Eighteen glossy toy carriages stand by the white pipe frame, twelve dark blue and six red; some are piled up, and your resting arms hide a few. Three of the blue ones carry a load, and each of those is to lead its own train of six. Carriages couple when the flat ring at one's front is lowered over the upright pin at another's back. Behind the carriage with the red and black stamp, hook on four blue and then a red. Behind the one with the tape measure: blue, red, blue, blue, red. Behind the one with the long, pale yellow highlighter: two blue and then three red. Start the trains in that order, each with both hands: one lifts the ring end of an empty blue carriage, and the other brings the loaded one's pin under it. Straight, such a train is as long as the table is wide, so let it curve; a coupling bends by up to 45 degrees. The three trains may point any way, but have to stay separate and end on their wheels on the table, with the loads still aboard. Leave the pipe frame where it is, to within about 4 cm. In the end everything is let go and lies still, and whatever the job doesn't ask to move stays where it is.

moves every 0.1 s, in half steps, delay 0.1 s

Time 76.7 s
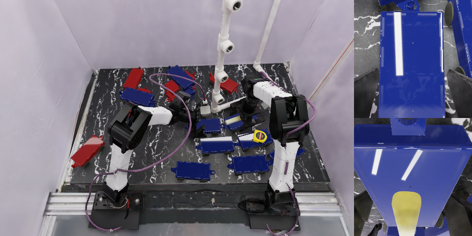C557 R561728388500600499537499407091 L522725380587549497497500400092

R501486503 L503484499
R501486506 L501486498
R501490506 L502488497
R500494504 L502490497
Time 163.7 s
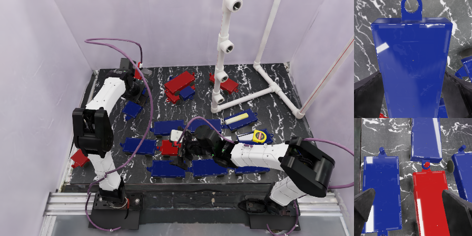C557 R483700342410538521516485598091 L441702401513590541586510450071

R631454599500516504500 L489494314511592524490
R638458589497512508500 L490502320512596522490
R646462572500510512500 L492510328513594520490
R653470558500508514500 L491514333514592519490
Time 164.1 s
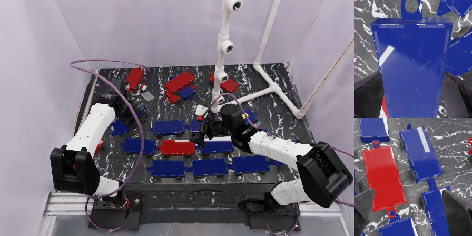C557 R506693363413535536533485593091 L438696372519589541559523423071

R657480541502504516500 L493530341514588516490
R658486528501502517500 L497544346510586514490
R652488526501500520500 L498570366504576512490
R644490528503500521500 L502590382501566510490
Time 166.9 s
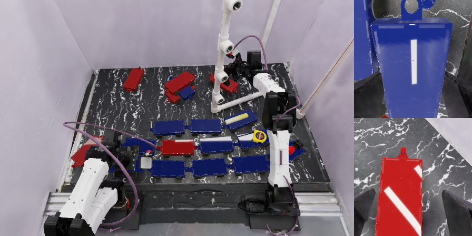C557 R550710452437543564568491573091 L435720333534592521498523403071

R488496504
R489498502
R489496502
R493498500
hold
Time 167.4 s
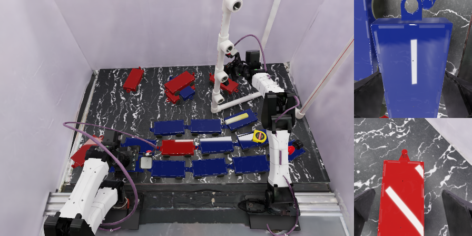C557 R548710452437544564569492572091 L435720333534592521498523403071

hold
R504500500
hold
R503498502
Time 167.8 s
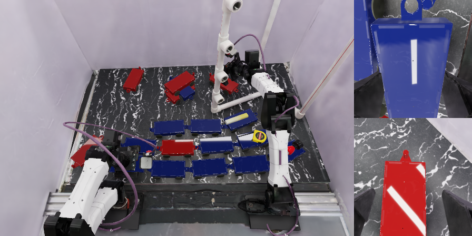C557 R548710452437544564569493572091 L435720333534592521498523403071

R503498502
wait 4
R500510500 L500510493490500501490
R499522497497500501500 L500518486483500501490
R498538496494500501500 L499528480475500503490
R499550494493500500500 L497532475469500504490
R499558494490500501500 L497528482472500503490
R497558493490500501500 L499524490475500503490
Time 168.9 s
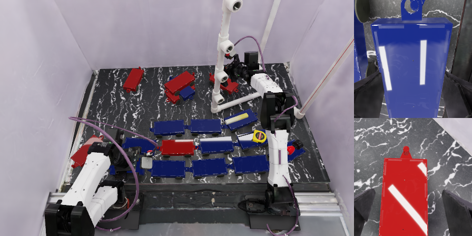C557 R548714452437546563569495572091 L435723331533594510497512401071

R497550493493500500500 L499514497484500502490
R497540493493500500500 L500504504
R498526496 L501496513
R498518496 L500494512
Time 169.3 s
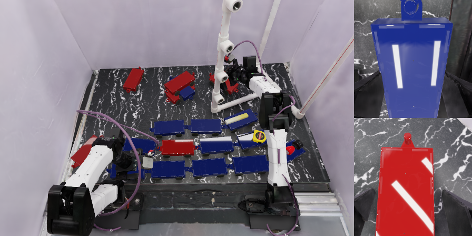C557 R548721451438549561569498572091 L435726328532595499497500400071

R498512496 L500494512
R497506498 L500494512
R497506498 L500494512
R497506498 L500494512
R497506498 L498494511
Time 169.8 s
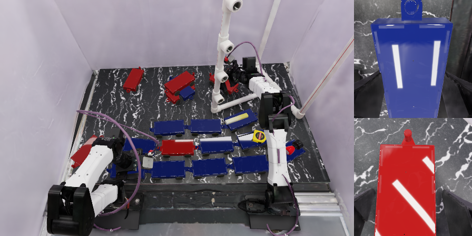C557 R548722451438549561569499572091 L435726328532595499497500400071

R497504498 L499496509
R497506498 L500498504
R498506496
R498508496
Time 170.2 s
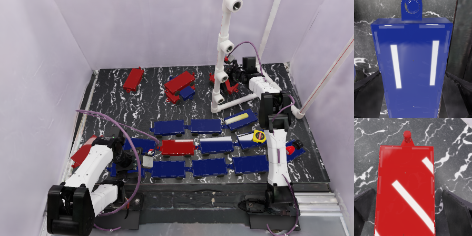C557 R548722452438549561569498572091 L435726329533595501497502400071

R499508494
R498504496
hold
hold
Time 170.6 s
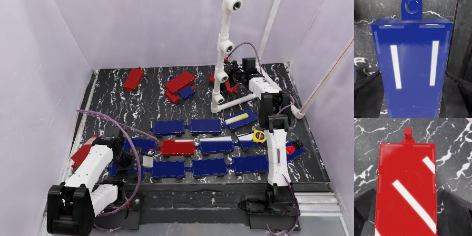C557 R548723451438549561569499572091 L435726330532595501497502400071

hold
R497496501
hold
R499496502
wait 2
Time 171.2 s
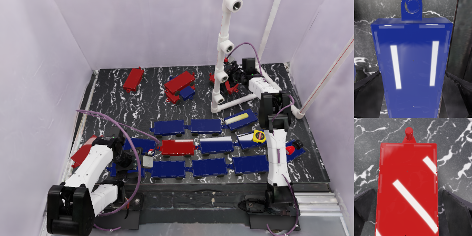C557 R548723451438549560569499572091 L435726330532595501497502400071

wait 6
R500496500500500500467 L500500500500500500523
R502496501500500500467 L500500500500500500523
R502496501500500500475 L500500500500500500520
R500496500500500500488
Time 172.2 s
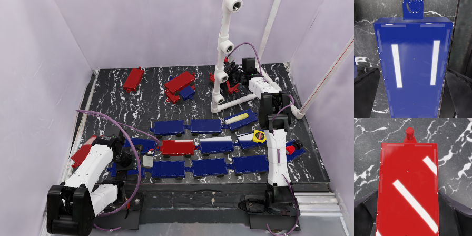C557 R548723451438549560569499572071 L435726330532595501497502400091

R500496500500500500488
R500496500500500500488
hold
hold
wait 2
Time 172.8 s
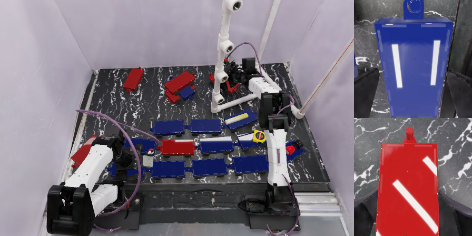C557 R548723451438550560569499572071 L435726330532595501497502400092

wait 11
R501484503504500500490 L499488497
R501470503507500500490 L499476497
R500440504512500500490 L498452499
R499410509516500501490 L498428503501498498500
R501388510521500501490 L492424505500484500500
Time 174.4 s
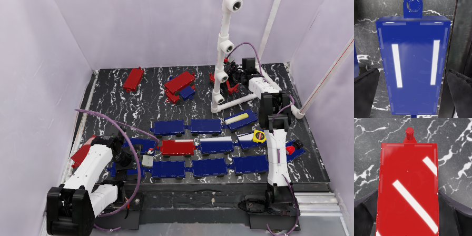C557 R548723451438550560569499572071 L435722330532595502497503400092

R501368510523500501490 L487434499496472500500
R507358500522500500490 L477454492492448497500
R513360487516500498490 L466466494489428495500
R536370452507502493490 L458474502490408494500
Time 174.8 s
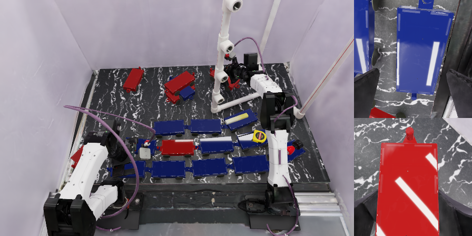C557 R548713451438547562569496572071 L433713332532594508511505401092

R556382420502502489490 L455478507493398493500
R578396382495502485490 L455478514497392491500
R601414358490504482490 L454478516498388492500
R608428346488504478490 L451478521501384491500
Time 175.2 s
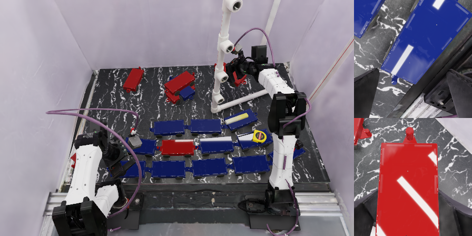C557 R553696440440550562570495571071 L427711331528594518557499418092

R606442340484502478490 L449476527503384492500
R592454331482496476490 L445476534506382494500
R582460324479494477490 L443476537507382497500
R555470312478486479490 L439476539507382500500
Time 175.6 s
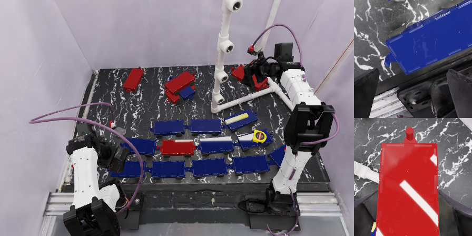C557 R569682418447558562572492569071 L420710331519594529592494461092

R528474304478478483490 L436476540507380500500
R480482306483464489490 L431476541509378501500
R439490311486454496490 L428478542507378500500
R389504329490442505490 L425480542506376502500
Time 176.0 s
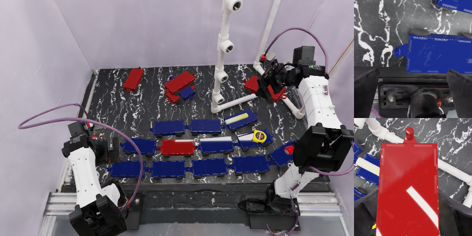C557 R574673393449566555566489574071 L414709333503594533598492516092

R355510345492434512490 L424482544504376500500
R327516370494430520490 L422484543504376500500
R320520389495430523490 L420484543506374502500
R318522409495436526490 L417484544507374500500
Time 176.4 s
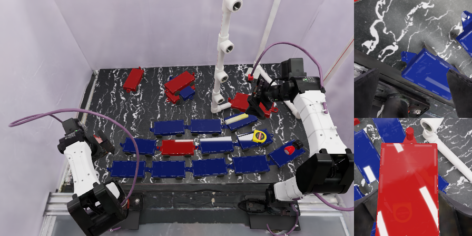C557 R554671372434566537542491590071 L407709337489596527575490566092

R317522423497440527490 L417486544509374501500
R315520443498450529490 L417486544510374499500
R314516456498458529490 L418488542510374499500
R312516479498470529490 L418488542510374499500
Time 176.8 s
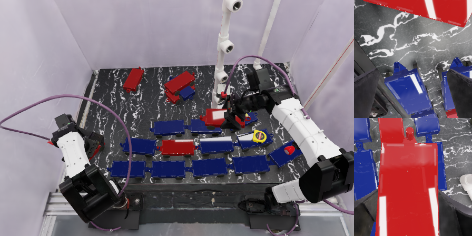C557 R527674359421560513512495599071 L399709341482597514526491596092

R308524495494478527490 L416488541512374500500
R308536517491490525490 L420492536513378499500
R311540535490500522490 L424494530513382499500
R316534560497516519490 L432494525512392500500
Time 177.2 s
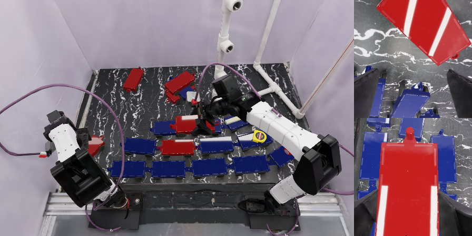C557 R498678356415552499497498600071 L390710347481598506470488595092

R317518582504528519490 L437494521511402502500
R320504606509540520490 L447498516508418503500
R324500618510548521490 L451504509507430504500
R332508628510554518490 L462514504502450504500
